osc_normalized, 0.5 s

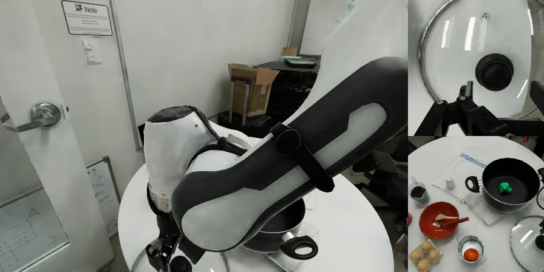R 657 320 91, 0 1 -100, 3 100 1, 67. Camera 454 509 533, 51 -73 -46, -81 -58 1

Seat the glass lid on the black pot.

[-0.001, -0.002, -0.002, 0.000, 0.000, 0.000, -0.61]
